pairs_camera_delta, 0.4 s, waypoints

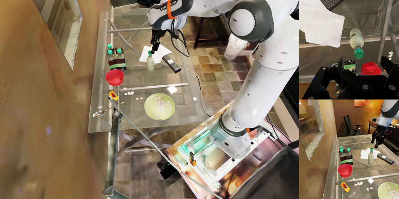R 15 -315 1022, -27 51 82, 1 85 -53, 85. Camera 898, 0 -53 -85

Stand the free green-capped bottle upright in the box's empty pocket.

position x=-12 y=+18 z=+33 rotation rx=-0.2 ry=+0.0 rz=+0.0 grip=-30
